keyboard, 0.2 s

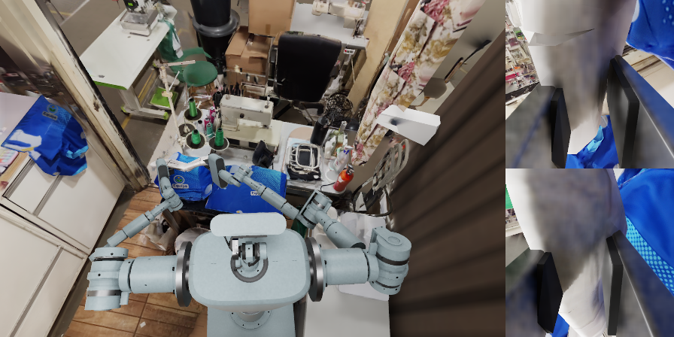R -229 1246 763, -54 54 65, 13 81 -57, 19. L -469 1247 743, -39 53 75, 1 82 -57, 19. Camera 1431, 1 86 51, 100 -1 0

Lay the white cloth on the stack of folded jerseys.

R> a4 f6 w1 i2 x19 L> a4 f6 s1 i2 x19
